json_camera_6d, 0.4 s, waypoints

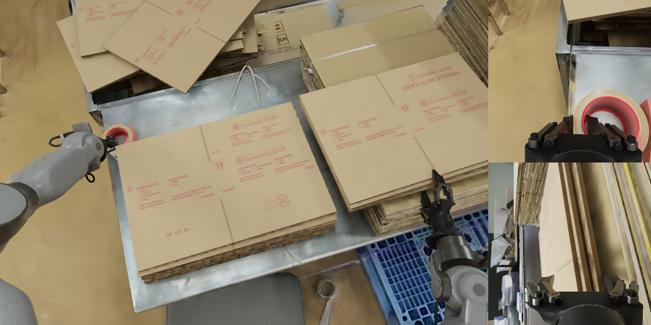R 489 52 935, 13 -70 71, 1 71 70, 78. L -459 -72 1182, -18 -17 97, 95 -29 12, 20. Camera 1096, 0 -38 -92
{"right": {"position": [0.489, 0.052, 0.935], "rotation": [0.992, 0.084, -0.095, 0.007, 0.713, 0.701], "gripper": 0.078}, "left": {"position": [-0.459, -0.072, 1.182], "rotation": [-0.259, -0.942, -0.215, 0.950, -0.288, 0.120], "gripper": 0.020}}

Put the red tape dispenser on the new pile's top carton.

{"right": {"position": [0.497, 0.082, 0.939], "rotation": [0.991, 0.098, -0.092, -0.011, 0.740, 0.672], "gripper": 0.078}, "left": {"position": [-0.459, -0.072, 1.182], "rotation": [-0.259, -0.942, -0.216, 0.950, -0.288, 0.120], "gripper": 0.000}}
